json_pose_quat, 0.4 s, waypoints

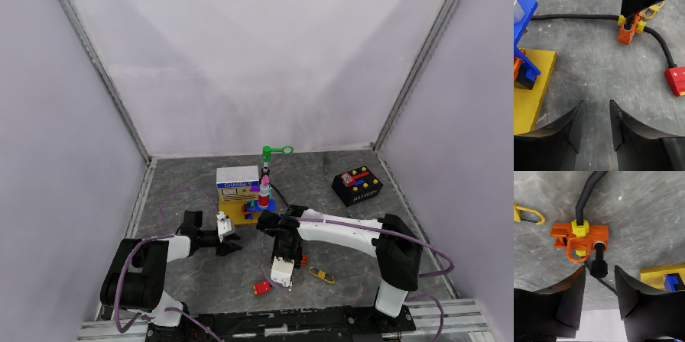R 217 -47 83, -1 -2 -100, 28 96 -3, 39. L 259 126 59, 13 -94 -32, -99 -14 2, 36. Camera -123 67 893, 65 -2 -76, -5 -100 -2
{"right": {"position": [0.217, -0.047, 0.083], "rotation": [0.002, -0.140, -0.990, 0.013], "gripper": 0.039}, "left": {"position": [0.259, 0.126, 0.059], "rotation": [0.387, 0.617, -0.528, 0.436], "gripper": 0.036}}

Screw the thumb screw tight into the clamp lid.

{"right": {"position": [0.217, -0.046, 0.085], "rotation": [0.006, -0.140, -0.990, -0.001], "gripper": 0.000}, "left": {"rotation": [0.388, 0.616, -0.528, 0.437]}}
